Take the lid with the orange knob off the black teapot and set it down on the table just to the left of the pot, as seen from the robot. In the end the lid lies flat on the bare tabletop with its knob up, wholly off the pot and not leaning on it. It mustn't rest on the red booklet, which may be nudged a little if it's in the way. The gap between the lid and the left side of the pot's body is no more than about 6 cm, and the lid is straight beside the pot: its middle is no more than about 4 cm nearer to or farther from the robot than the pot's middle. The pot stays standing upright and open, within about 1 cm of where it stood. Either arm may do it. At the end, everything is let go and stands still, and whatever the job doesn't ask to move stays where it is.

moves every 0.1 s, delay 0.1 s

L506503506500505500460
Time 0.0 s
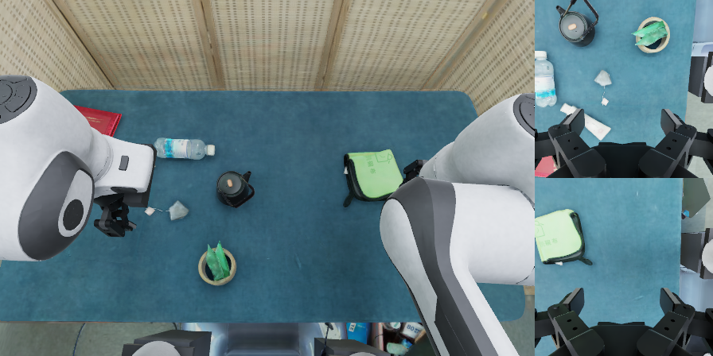C567 R561642290500600500493500400085e553559171 L435643297500600501496501400085e430558179

L512507512500510500460
L520513519500513500460
L522515523500514500460
L516510517500509500467
L515510516499510500476
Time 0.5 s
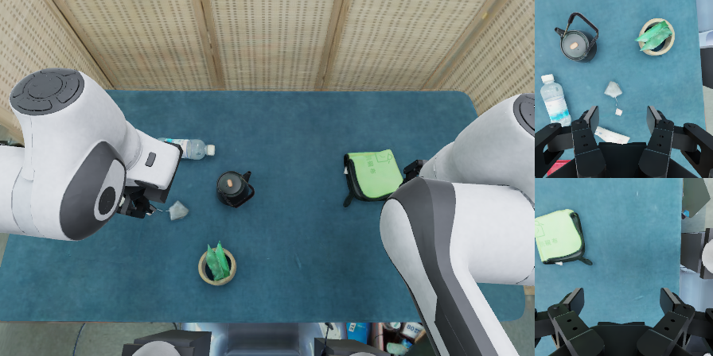C567 R561642290500600500493500400085e553559171 L443648304500600501477501403049e428555188

L518513518500514500485
L517513516500509500494
L516515516500509500500
L516514517500513499500
L515513515500510499500
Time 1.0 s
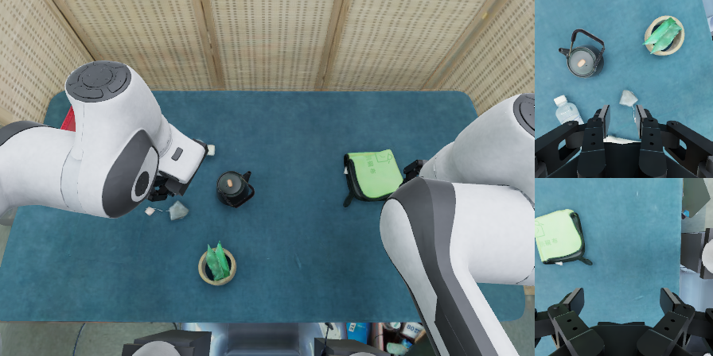C567 R561642290500600500493500400085e553559171 L451655312500600501456501410030e429552200

L516517516499510500500
L516516518500514500500
L515514515500510500500
L513518515500509500500
L514519515500513500500
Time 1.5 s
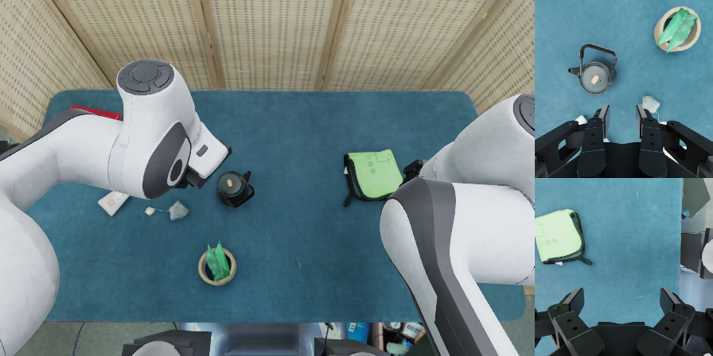C567 R561642290500600500493500400085e553559171 L459663320500600500438500421030e432551215

L513517513500510500500
L513520514500510500500
L512520515500514500500
L511519512500510500500
L511523512500510500500
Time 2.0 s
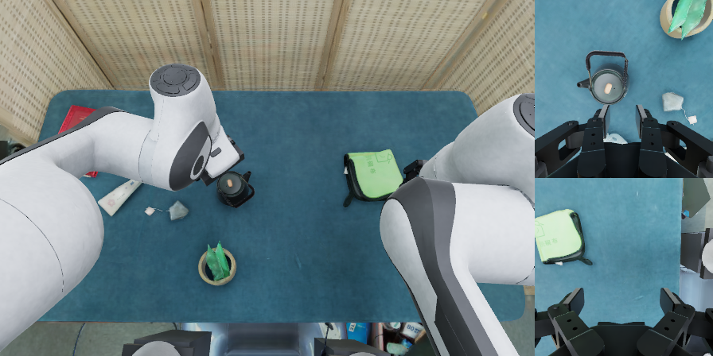C567 R561642290500600500493500400085e553559171 L466674326500600500422500437030e435552227

L509521511500512500500
L509520509500509500500
L507519508500509500500
L503514505500509500500
L502513504500507500500
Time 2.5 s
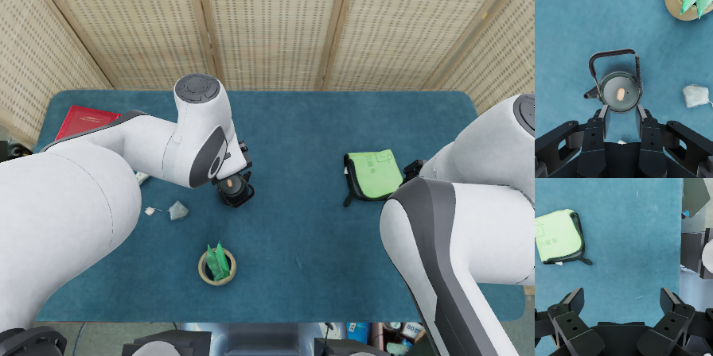C567 R561642290500600500493500400085e553559171 L470683330500600500412500452030e439555237

L503512505500506500500
L502509503500505500500
L501507502500504500500
L500507502500504500500
L500508502500505500500
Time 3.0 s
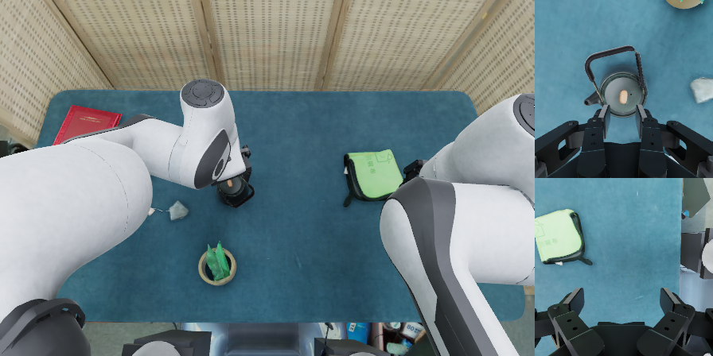C567 R561642290500600500493500400085e553559171 L471688331500600499408500461030e440556241

L500508502500505500500
L500506502501504500500
L500503502
hold
hold
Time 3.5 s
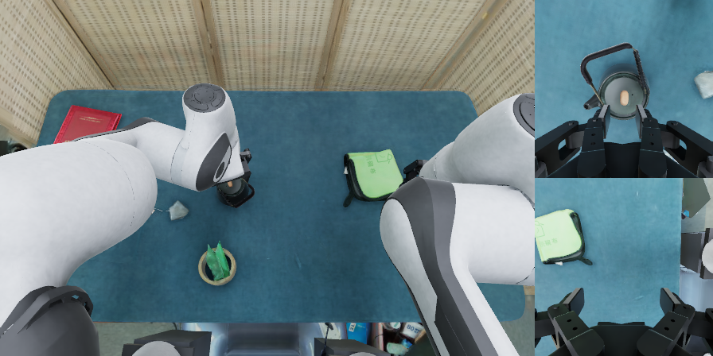C567 R561642290500600500493500400085e553559171 L471691332501600500405500468030e441557244

hold
L500506498
L500512496
L500520495500501501500
L500522497
L501517500
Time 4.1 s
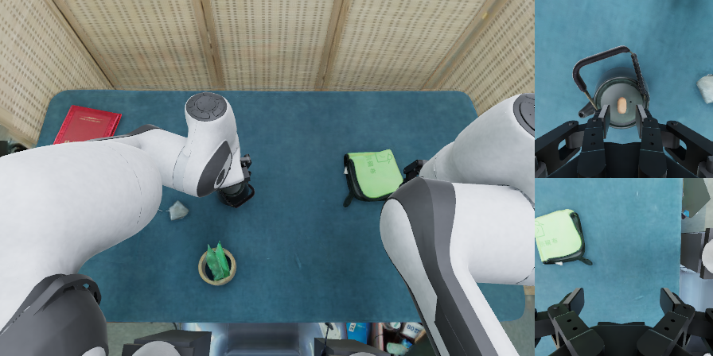C567 R561642290500600500493500400085e553559171 L471697330500600500405500469030e441558246

L501512501
L500506500
L500505500
L500504500500500500470
L500503501500500500470
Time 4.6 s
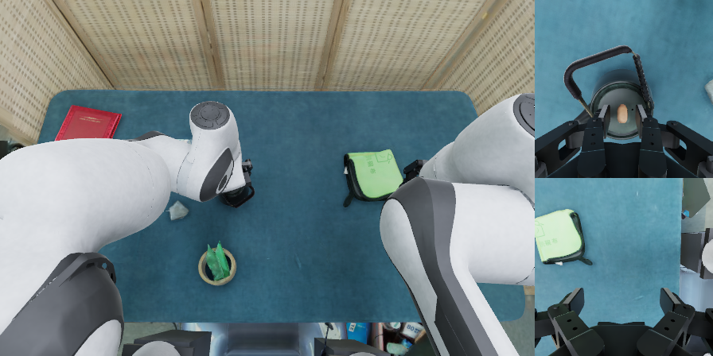C567 R561642290500600500493500400085e553559171 L471702330500600500405500469028e442560250

L500501501500500500474
L499501500499500500483
L499501500499500500488
L499501500499500500488
L500498499500500500488
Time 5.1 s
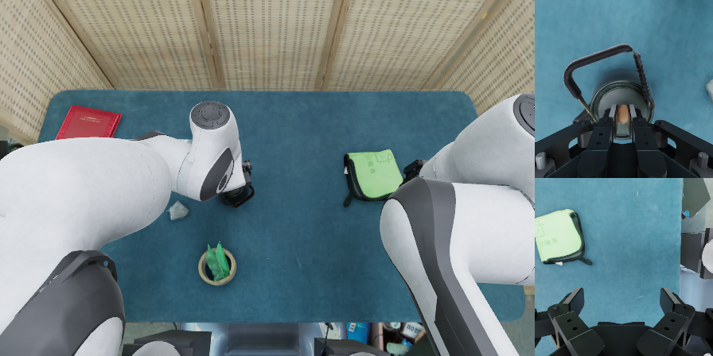C567 R561642290500600500493500400085e553559171 L472702330500600500405500470012e443561250

L500494499
L500487499
L500481499
L500480499
L500483499
L500491499
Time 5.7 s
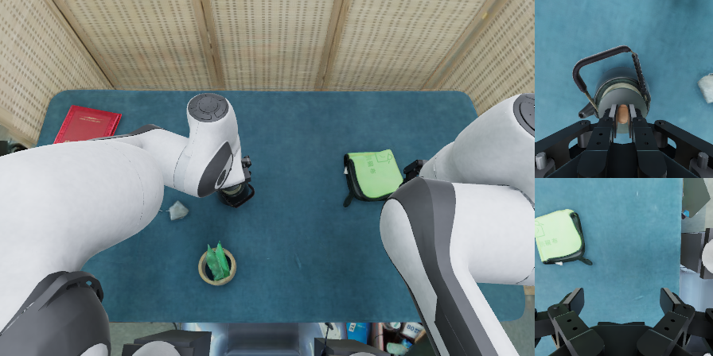C567 R561642290500600500493500400085e553559171 L471696330499600500405499470012e441558246

L500496499
hold
hold
hold
hold
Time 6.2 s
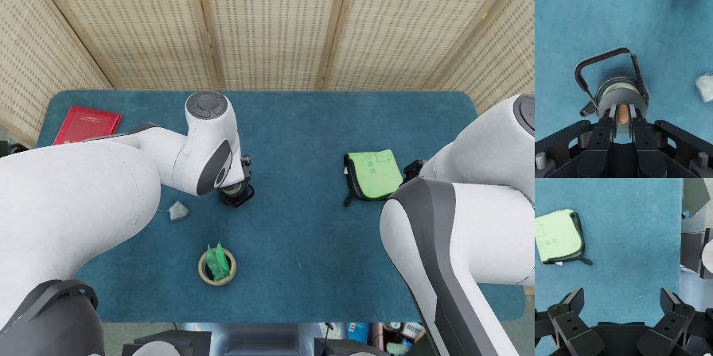C567 R561642290500600500493500400085e553559171 L471694330500600500405500470012e441558245

L490498500
L480497500
L469499500
L466501499
L473502499
L475509500
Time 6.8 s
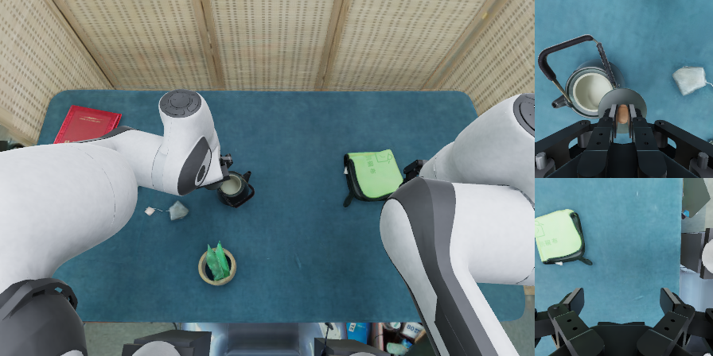C567 R561642290500600500493500400085e553559171 L459694330500600499405499469012e438557244

L475515500
L472520501
L481523501
L493523501
L499522501
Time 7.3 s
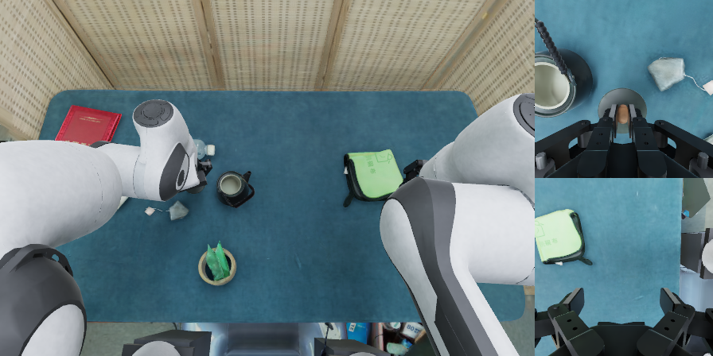C567 R561642290500600500493500400085e553559171 L447703330500600499405500470012e436559248

L498515501
L497510502
L499509502
L500511501
L500510501
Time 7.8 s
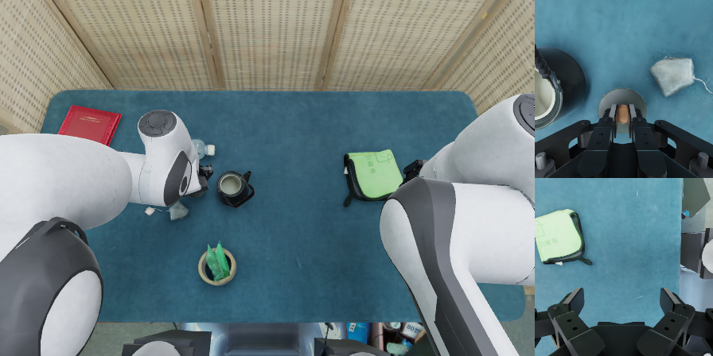C567 R561642290500600500493500400085e553559171 L446710330500600499405500470012e436562254

L500506501
L500506502
L500507502
L500509501
L500505501
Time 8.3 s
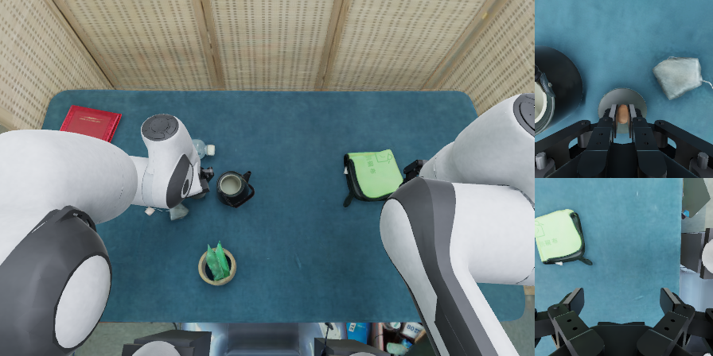C567 R561642290500600500493500400085e553559171 L446713330500600499405500470012e437563256

L500502501
hold
hold
hold
L500501501500500500518
L500501501500500500518
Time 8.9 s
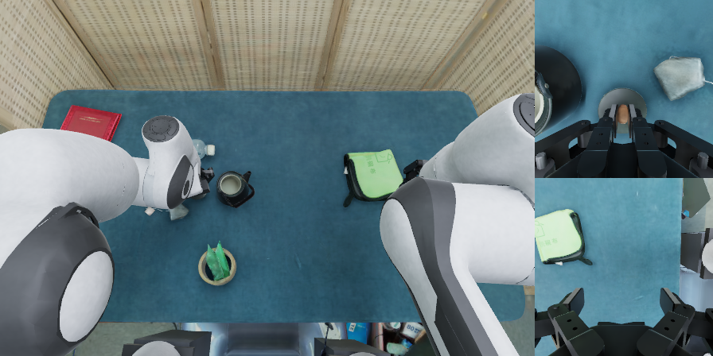C567 R561642290500600500493500400085e553559171 L446714330500600500405500470012e437564257

L500501501500500500518
L500501500500500500509
L500491500
L500481500
L500465499
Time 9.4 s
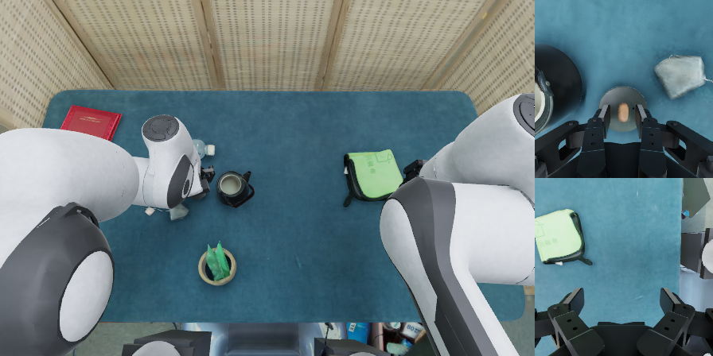C567 R561642290500600500493500400085e553559171 L446714330500600500405500470030e437564257

L500457497
L500450497499500500540
L500447497499500501540
L500454498499500501540
L499463498499500501540
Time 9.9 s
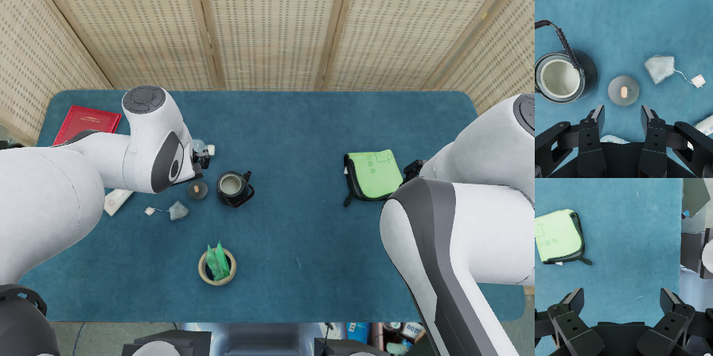C567 R561642290500600500493500400085e553559171 L446688331500600500405500470046e434555239

L499484499499500500535
L499496499500500500526
L499502499500500500518
L500501499500500500509
hold
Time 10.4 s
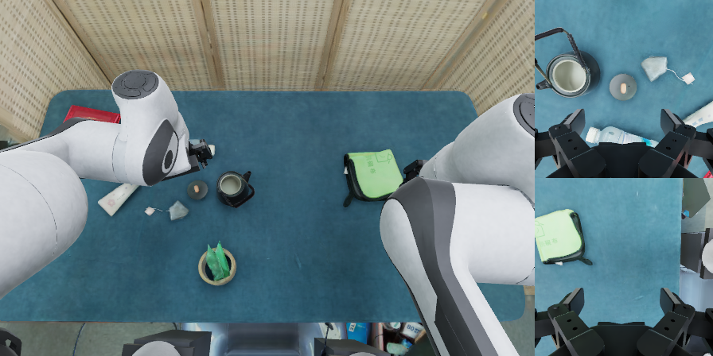C567 R561642290500600500493500400085e553559171 L446682330500600499405500470084e434553233

hold
hold
hold
hold
hold
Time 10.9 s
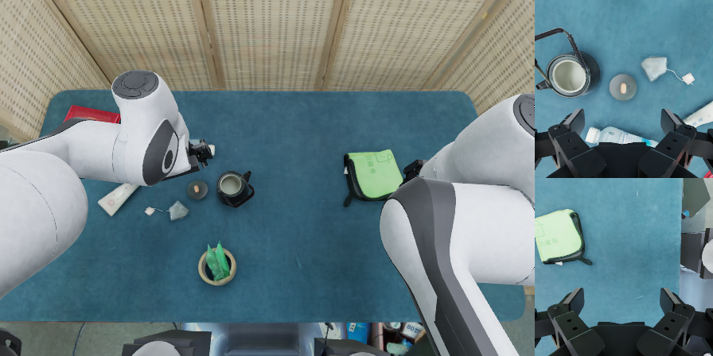C567 R561642290500600500493500400085e553559171 L446682330500600499405500470085e434553233

hold
hold
hold
hold
hold
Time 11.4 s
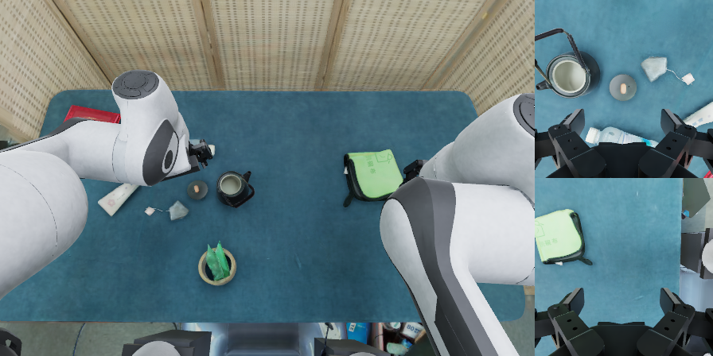C567 R561642290500600500493500400085e553559171 L446682330500600499405500470085e434553233

hold
hold
hold
hold
hold
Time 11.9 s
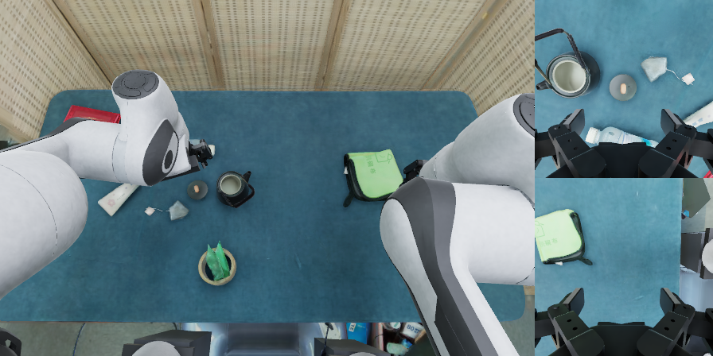C567 R561642290500600500493500400085e553559171 L446682330500600499405500470085e434553233

done
